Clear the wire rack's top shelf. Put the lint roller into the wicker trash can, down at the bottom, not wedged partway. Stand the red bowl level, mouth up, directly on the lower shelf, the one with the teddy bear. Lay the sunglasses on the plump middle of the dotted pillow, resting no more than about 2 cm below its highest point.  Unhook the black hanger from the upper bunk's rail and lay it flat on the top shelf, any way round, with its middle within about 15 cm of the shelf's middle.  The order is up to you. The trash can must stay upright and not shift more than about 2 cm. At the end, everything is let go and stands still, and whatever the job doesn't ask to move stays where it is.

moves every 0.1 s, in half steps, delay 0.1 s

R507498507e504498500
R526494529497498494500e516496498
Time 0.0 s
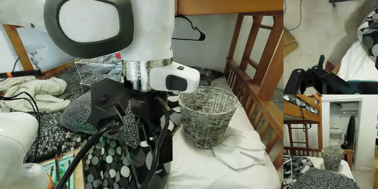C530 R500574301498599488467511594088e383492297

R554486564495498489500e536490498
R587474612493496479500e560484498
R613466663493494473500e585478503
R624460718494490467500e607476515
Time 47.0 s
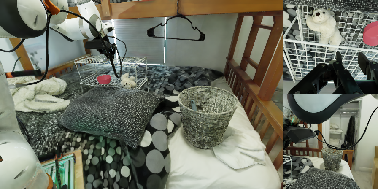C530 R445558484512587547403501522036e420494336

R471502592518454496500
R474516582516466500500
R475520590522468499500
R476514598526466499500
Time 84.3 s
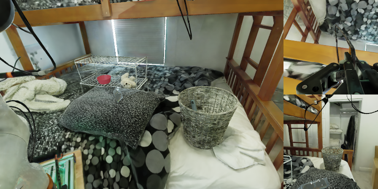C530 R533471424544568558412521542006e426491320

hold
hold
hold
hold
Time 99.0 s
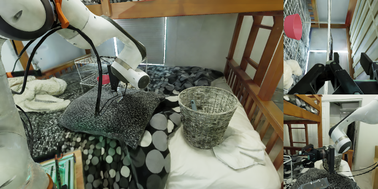C530 R453565465447500585500400500044e430495330

done
